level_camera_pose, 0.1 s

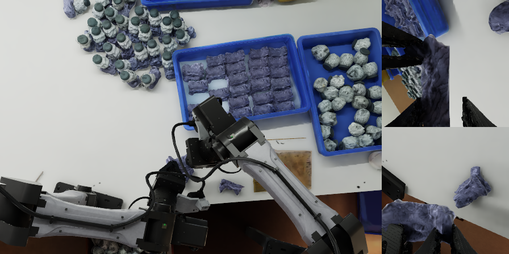R -1 810 85, -48 86 -16, 86 50 10, 11. L -51 807 65, 10 66 74, -34 73 -60, 34. Camera 952, 0 98 21, 100 0 0
R500703271452586484586550510011 L487702266510566574466573440034

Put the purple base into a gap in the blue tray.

R502706278454588487587547514000 L485698261506569572464569437035
